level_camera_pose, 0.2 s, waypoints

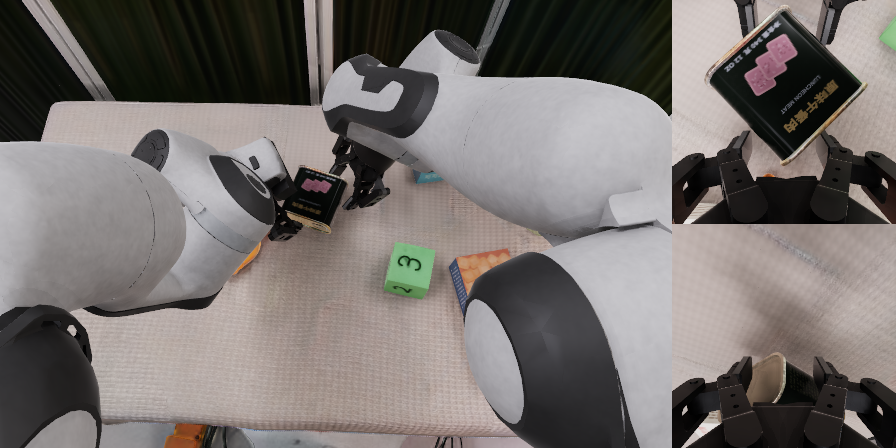R 12 780 397, -43 89 -16, 40 3 -91, 55. L -86 786 356, 40 90 20, 43 1 -90, 57. Camera 847, 0 92 39, 100 0 0
R503695349457589484540503409055 L478697339540590520543501410057

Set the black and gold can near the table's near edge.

R500692344459589480541498409055 L483692335542589517541498409057
